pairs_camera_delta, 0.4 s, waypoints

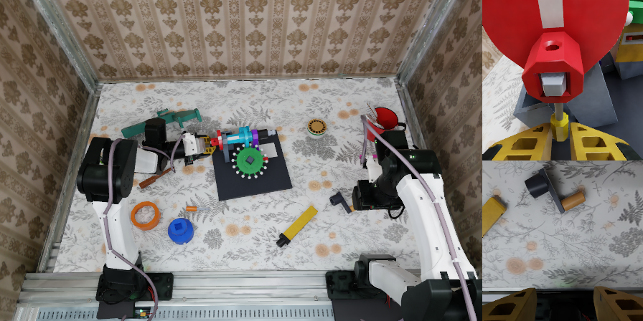R 321 110 850, 1 42 91, 100 -2 -1, 39. L -92 -47 1065, 92 -14 36, 19 98 -11, 10. Camera 965, -2 -50 -87

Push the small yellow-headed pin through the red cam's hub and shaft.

R: position x=+0 y=+0 z=+0 grip=-1 | L: position x=+3 y=-4 z=-19 rotation rx=+2.4 ry=+2.3 rz=+0.9 grip=-3
